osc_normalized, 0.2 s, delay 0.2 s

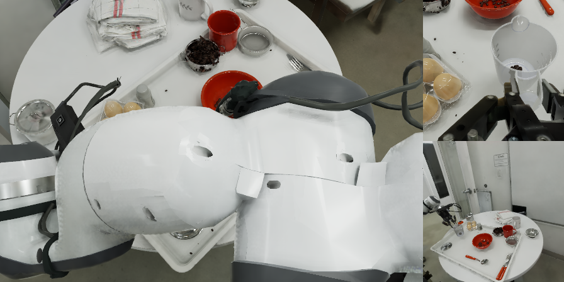R 568 256 122, -5 -76 -65, -100 9 -2, 26. Camera 223 331 828, 35 -29 -89, -64 -77 0

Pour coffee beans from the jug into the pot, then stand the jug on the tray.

[0.001, -0.002, -0.042, 0.000, 0.000, 0.000, 0.99]
